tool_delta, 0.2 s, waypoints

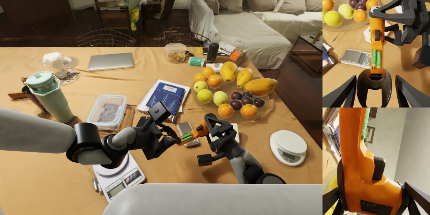R 161 438 345, -50 -1 87, -20 -97 -12, 72. L 23 402 278, 75 50 42, 48 2 -88, 50. Base. Camera 591, 0 71 70, 100 0 0

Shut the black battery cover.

R500500500501500501459 L495501504501500499501 B500500500
